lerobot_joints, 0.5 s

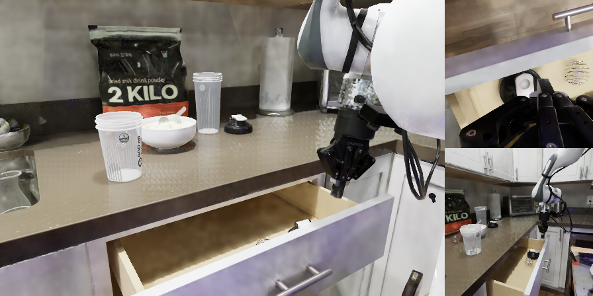R joints -31 1 -5 -152 20 144 -40, 322 -202 -8, -1 23 -97, 21 95 22, 0. Camera -47 286 268, 82 -49 -31, -51 -86 0
{"j1.pos": -31.2, "j2.pos": 1.2, "j3.pos": -4.8, "j4.pos": -152.3, "j5.pos": 19.7, "j6.pos": 144.4, "j7.pos": -39.7, "grip.pos": 0}

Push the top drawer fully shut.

{"j1.pos": -34.7, "j2.pos": -1.7, "j3.pos": -9.6, "j4.pos": -159.7, "j5.pos": 26.2, "j6.pos": 142.3, "j7.pos": -53.4, "grip.pos": 0}
